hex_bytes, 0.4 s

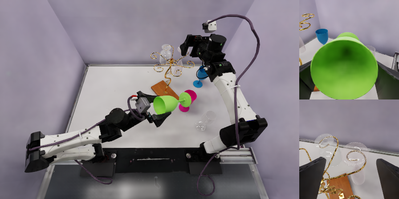R 211 442 592, -26 12 96, 96 13 24, 84. L 59 499 270, 86 -21 46, 47 -2 -88, 82. Camera 853, 0 86 51, 100 0 0

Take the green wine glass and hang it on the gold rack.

66F7722AF85D678CA90147FA7F38057F77F38023F4
